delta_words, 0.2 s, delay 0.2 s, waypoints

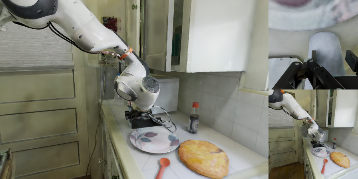R 9 318 751, -16 69 70, -98 0 -22, 58. Camera 376, 0 20 98, 100 0 0

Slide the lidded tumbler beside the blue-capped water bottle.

R left 9 down 6 away 43 tipnear 1 cw 1 open 1
